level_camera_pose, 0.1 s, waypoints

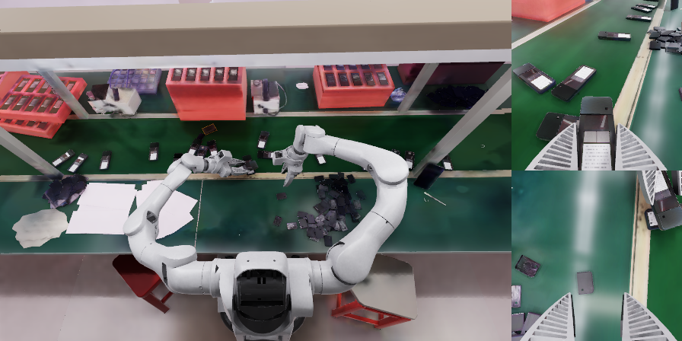R 110 1127 607, -18 98 -2, -9 0 100, 61. L -90 1202 717, 71 63 32, 40 1 -92, 48. Camera 1269, -2 86 50, 100 3 0
R527782402482598498491500600061 L478800429571563532540501408048

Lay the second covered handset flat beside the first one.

R533779402481598499490499600061 L478801437567564539550500413034
